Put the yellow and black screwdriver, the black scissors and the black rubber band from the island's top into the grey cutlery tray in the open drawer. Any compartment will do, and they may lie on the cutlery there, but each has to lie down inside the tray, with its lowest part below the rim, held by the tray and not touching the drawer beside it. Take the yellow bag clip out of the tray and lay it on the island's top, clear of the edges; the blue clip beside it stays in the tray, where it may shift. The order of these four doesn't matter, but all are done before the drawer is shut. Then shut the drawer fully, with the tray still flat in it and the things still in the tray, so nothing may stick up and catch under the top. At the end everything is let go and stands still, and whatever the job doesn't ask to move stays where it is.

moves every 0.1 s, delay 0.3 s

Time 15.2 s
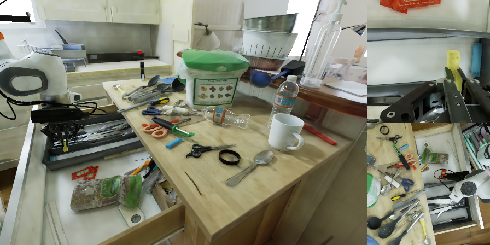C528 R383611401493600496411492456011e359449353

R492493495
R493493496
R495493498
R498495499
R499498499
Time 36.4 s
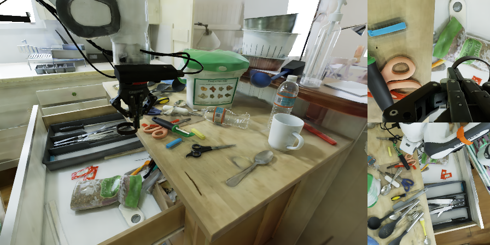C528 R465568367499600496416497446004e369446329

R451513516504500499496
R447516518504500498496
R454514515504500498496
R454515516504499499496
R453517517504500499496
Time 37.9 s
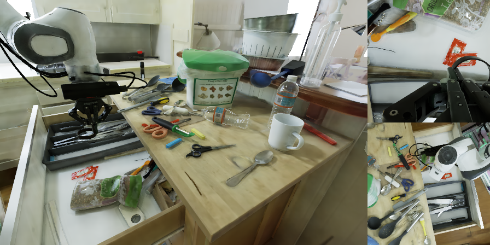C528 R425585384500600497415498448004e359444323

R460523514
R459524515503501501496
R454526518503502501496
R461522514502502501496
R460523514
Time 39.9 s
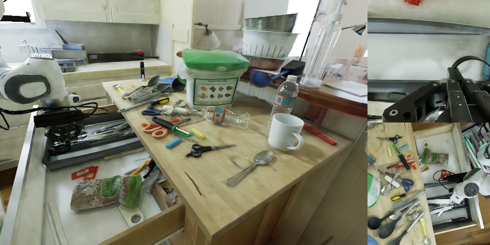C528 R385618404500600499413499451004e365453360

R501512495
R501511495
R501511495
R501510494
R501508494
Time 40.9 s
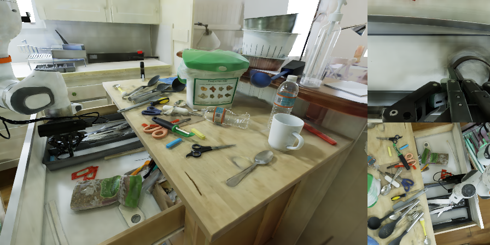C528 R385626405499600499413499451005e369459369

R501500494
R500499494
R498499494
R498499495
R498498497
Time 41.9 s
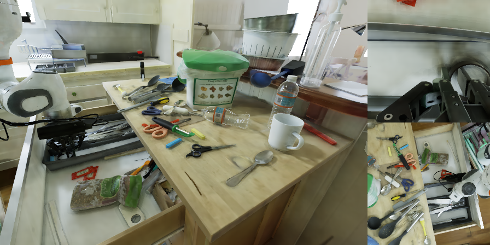C528 R385627403500600500413500451020e370460370

R500498501
R500498501
R501498500
hold
hold
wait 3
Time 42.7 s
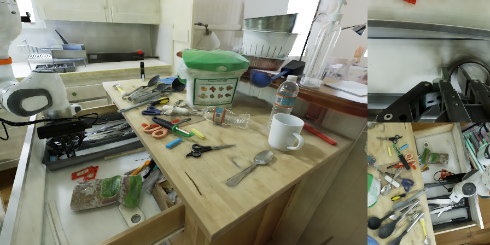C528 R385627403500600500413500451020e369459369

R500496499
R500492499
R500480499
R500469499
R506451497499502501512
R512436494500504501512
R527434488500512501509
R539436481500518500500
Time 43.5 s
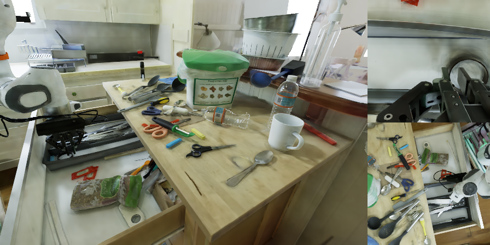C528 R386621403500600500413500451022e366455361

R549443475500523500500
R556448473500525500500
R561452472499526499500
R564453473499527499500
R567453475498527499500
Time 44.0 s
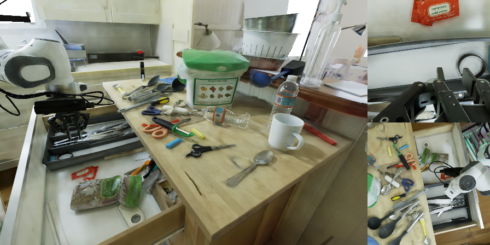C528 R400599399499600501405499470032e361446337

R568454475498527498500
R570455474497527498500
R572457473496527498500
R567464475496524499500
R562471477495522499500
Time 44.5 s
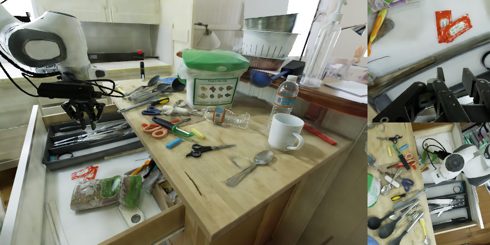C528 R421582391498600504400498503032e358444323

R557477479495520499500
R544486485495515499500
R545491485495515499500
R548493485495516500500
R554493483495518500500
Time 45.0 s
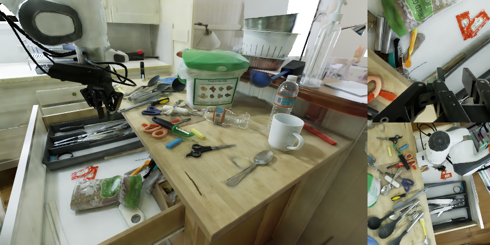C528 R438570385499600505404498527032e358445320

R546496486495515501500
R548498486495515501500
R550499487495517501500
R556499485495519501500
R547501487495515501500
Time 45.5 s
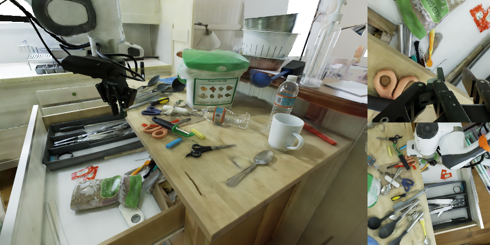C528 R451566381500600504410498543032e361445323

R549503487495515501500
R552505487495516501500
R557505485495518501500
R549506486495515501500
R551508486495515501500
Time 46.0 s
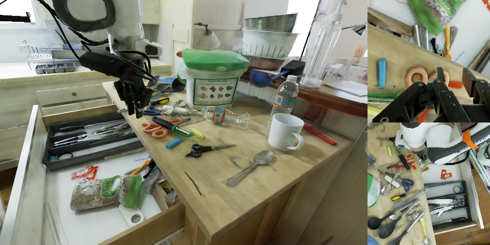C528 R466563378501600504419498559032e368446330

R553509487495516502500
R558509486495518502500
R549510487495514502500
R551511487495514501500
R552512487495516501500
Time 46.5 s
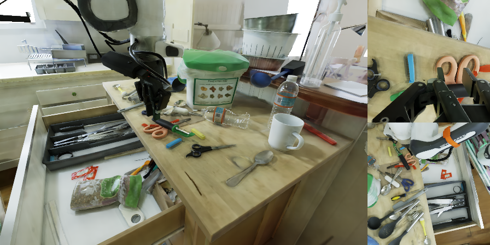C528 R481563374501600504431497573032e376449337

R557511485496518502500
R548511486495514502500
R550512486495514502500
R553513486495516502500
R555512486496517502500
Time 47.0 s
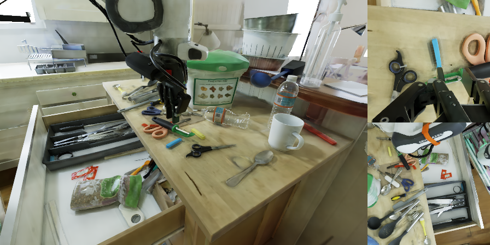C528 R494563372501600504443497582032e385454344

R549513487496514502500
R545514487495513502500
R540514489495512502500
R536514490495511502500
R533513490496509501500
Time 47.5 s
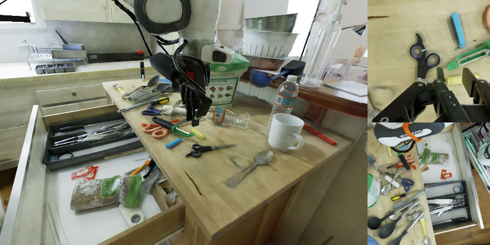C528 R508563369501600504457497590032e394460349

R529513490496508501500
R525513490496507502500
R522513490496507502500
R520513490496506502500
R519514491496506502500
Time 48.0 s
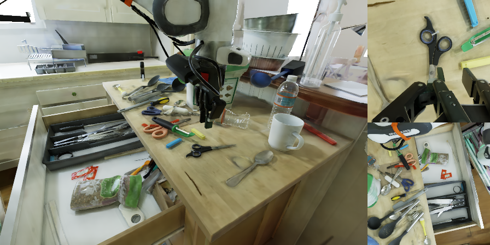C528 R517563367502600503466497594032e401466351

R519514491496506502500
R516514491497505502500
R514514491497504502500
R511514492497504502500
R509513492496503502500
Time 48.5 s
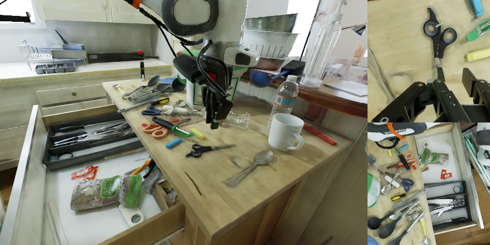C528 R522563367501600503470498595032e404470352

R508513493496503502500
R507513492496503502500
R507512493497502501500
R506509494497501501500
R503504496
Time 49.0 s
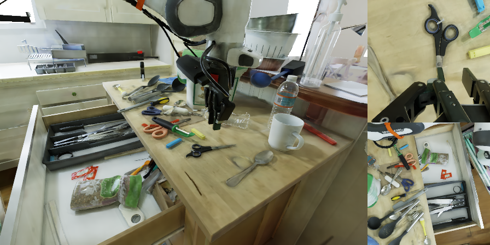C528 R523564366501600503472498596032e406471352

R501500498
R500497499
R499497499
R498498498
R498499498
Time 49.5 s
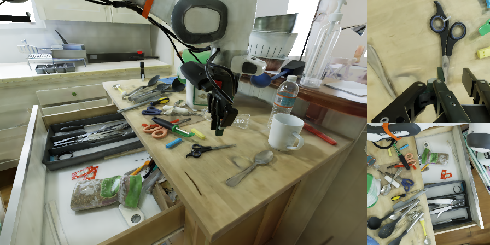C528 R525567365500600500473500596032e409475353

R497499499
R497499499
R497499500
R497499500
R497499501
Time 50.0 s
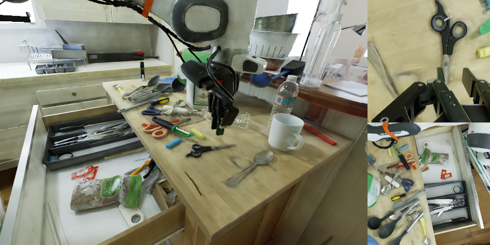C528 R525567365500600500473500596032e409475353

R497499501
R497499501
R497499501
R497499501
R498500501
R498500501
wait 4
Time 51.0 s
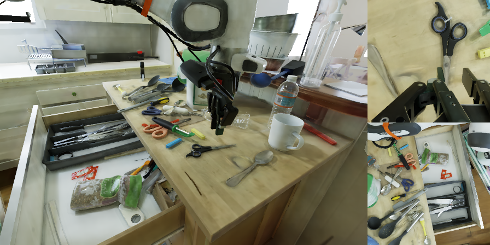C528 R525567364499600500473500596032e408474353

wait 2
R508508502500501499500
R514515505
R514526504
R515537503
R515540502
R515539502
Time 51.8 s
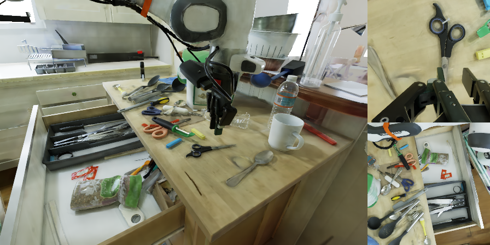C528 R524568365499600500473500596032e409474353

R513532502502502498500
R512525502503502498500
R511518503503502498500
R511513503504501499500
R511510503504501499500
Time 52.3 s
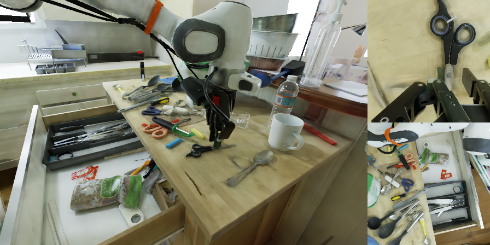C528 R525579365499600497473503596032e411479355

R511508503504501498500
R511508503503501498468
R511507503503501498468
R510507502503500499471
R508505501502500499481
